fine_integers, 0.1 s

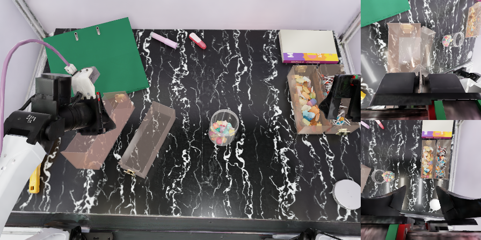R 334 -366 245, 71 9 -70, 6 -100 -7, 87. L 296 207 186, 52 -39 -76, -13 -91 39, 2. Camera 7 1 850, 41 3 -91, 3 -100 -2
33421,-36561,24498,-28171,-465,-11744,8680,29563,20687,18639,26112,-203,7709,203

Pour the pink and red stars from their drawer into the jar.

33422,-36561,24503,-28148,-482,-11763,8680,31217,26872,13303,26490,-3200,12288,0
